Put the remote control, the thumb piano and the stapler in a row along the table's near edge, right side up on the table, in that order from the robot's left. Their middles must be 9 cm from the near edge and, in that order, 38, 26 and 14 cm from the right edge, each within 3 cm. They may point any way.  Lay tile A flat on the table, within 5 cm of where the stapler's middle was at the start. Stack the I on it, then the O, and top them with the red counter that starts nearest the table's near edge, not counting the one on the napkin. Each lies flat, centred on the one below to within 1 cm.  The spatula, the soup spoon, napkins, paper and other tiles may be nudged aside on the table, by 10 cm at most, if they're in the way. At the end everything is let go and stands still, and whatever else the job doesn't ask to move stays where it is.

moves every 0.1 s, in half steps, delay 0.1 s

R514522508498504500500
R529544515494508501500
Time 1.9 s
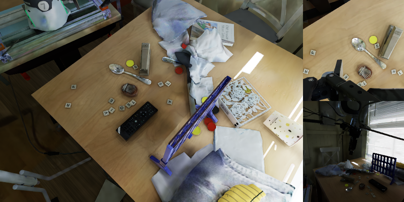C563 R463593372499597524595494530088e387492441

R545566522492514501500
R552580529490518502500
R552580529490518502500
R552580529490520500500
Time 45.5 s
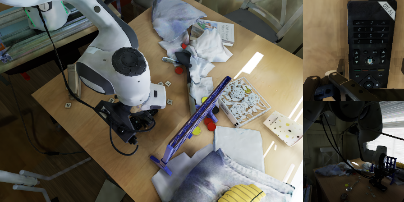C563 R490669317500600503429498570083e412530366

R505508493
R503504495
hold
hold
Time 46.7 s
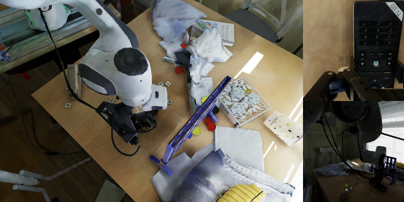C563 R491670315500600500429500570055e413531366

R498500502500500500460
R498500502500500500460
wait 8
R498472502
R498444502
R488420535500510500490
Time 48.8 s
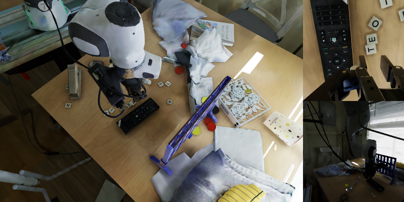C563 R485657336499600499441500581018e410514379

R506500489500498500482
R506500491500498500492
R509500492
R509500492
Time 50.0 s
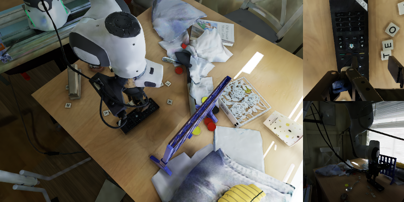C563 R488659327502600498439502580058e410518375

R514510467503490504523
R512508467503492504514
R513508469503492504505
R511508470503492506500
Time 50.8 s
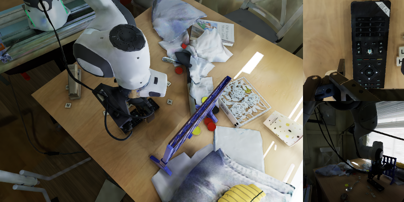C563 R491661321502600499437502578082e411522371

R504504487503494504500
R502502487503494506500
R502502489503494506500
R502502489503494506500
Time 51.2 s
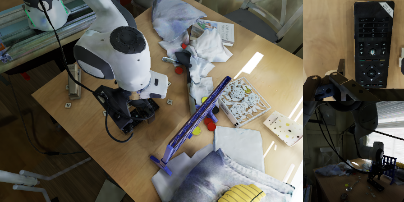C563 R491661320502600499436502577082e412523370

R502502491
R503502495
hold
hold
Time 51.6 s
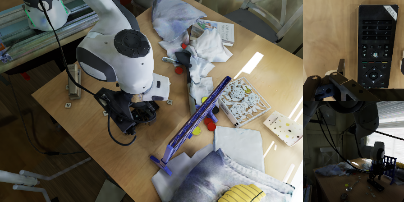C563 R491661319500600500435500576082e412524370

hold
hold
hold
hold
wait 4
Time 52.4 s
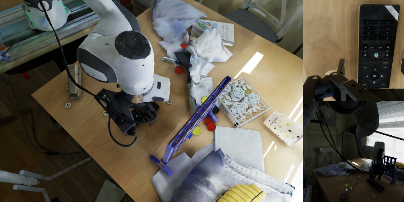C563 R491661319500600500435500576082e412525370

hold
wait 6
R497510505
R494520509
R492528512498500498500
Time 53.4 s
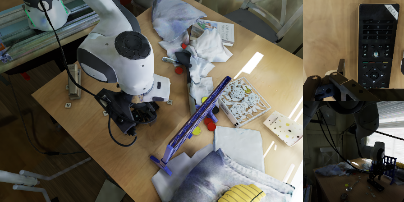C563 R491662320500600501435499576082e413525370

R496528509
R500528502
R504528497
R505530495
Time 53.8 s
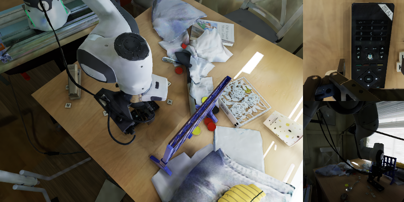C563 R490664321499600501434498576082e413525370

R507532495
R507536495
R509534494
R509528492495502497500
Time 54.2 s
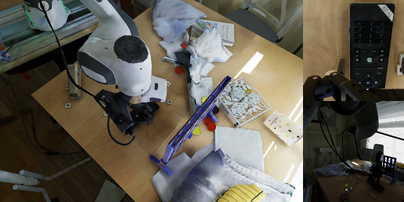C563 R489667322499600502434498575082e414526369

R511522492495502497500
R510516490495502497500
R512514488495502497500
R512514488495502497500
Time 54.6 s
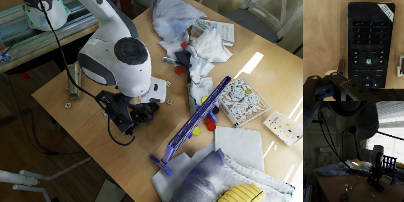C563 R489668322499600502434498575082e414527369

R510514490495504497500
R509512492
R505508495
R504502497
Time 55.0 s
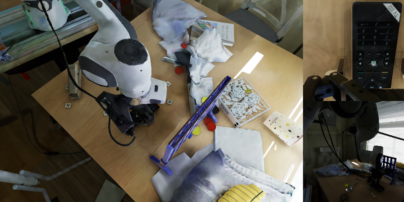C563 R490670321500600500435500576082e414528368

hold
hold
hold
hold
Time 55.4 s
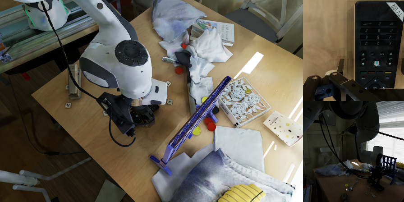C563 R491670321501600500436501576082e414529367

hold
R496498501
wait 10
R498498502500500500460
R498498502500500500460
R498498502500500500460
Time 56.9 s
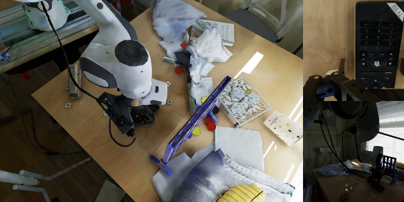C563 R491670320501600500436501576069e414528368

R498500502500500500460
R498500502500500500460
R498500502500500500460
R498500502500500500460
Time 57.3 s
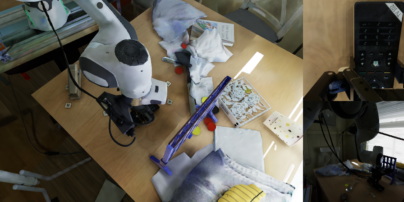C563 R491669321500600499435501576055e414528368

R500500500500500500460
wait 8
R500470500
R500440502
R491428528500508500490
R482422556502514502490
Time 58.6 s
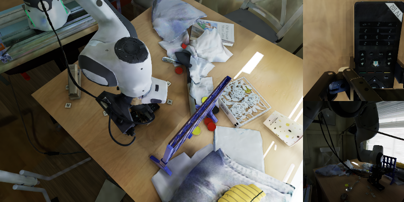C563 R491665320501600498436502577055e414525370

R471428583504520501490
R470448571505516503490
R467462577504516501490
R467474583504518499490
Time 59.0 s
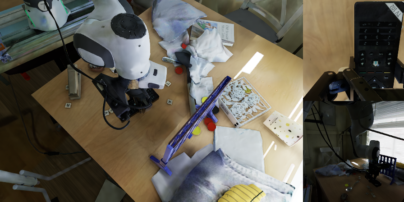C563 R488658329499600498442501581055e412517376

R469480595504522497490
R476482580502518498490
R476482582502518498490
R477480584501520496490
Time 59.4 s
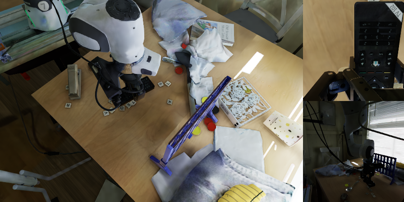C563 R484657341498600499449500586055e411511382

R474482592501522496490
R479484575499518496490
R478484577500518498490
R478484579500520498490
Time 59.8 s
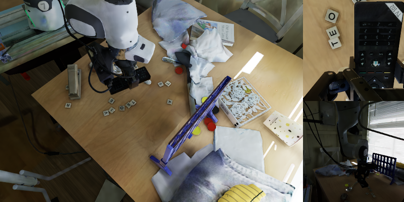C563 R480657353499600500457500590055e410506388

R480484589499522496490
R485484574499516496490
R484484576497516496490
R482484579498518498490
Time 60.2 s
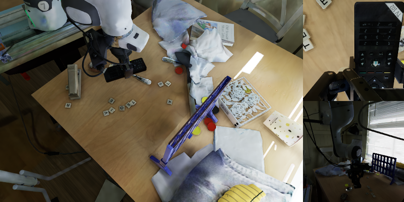C563 R476657365499600501465499594055e410503395

R481486587498520498490
R487484572498518498490
R487486574498518498490
R485490574495518497490
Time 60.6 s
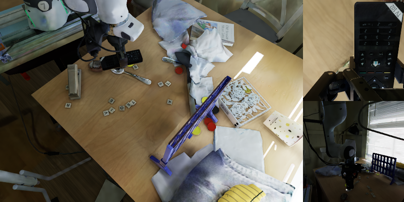C563 R472657377499600501473499596055e410499402

R483494584495520497490
R486494570497516496490
R488502569497516496490
R490510567495518497490
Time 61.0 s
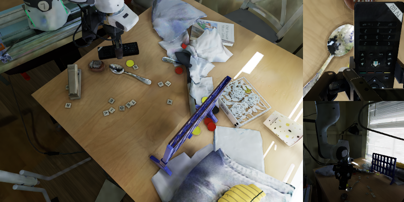C563 R468658389499600501482499598055e411498407

R490518569497518496490
R493518562498514498490
R499526541500512498490
R506530523499508496490
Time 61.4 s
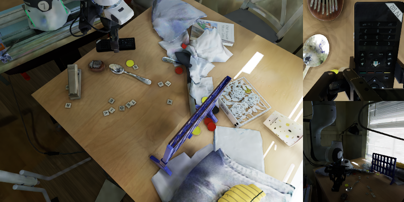C563 R465661398498600499490501600055e413498409

R512536512501506496490
R516538507502504498490
R519536505
R523532502502502498490
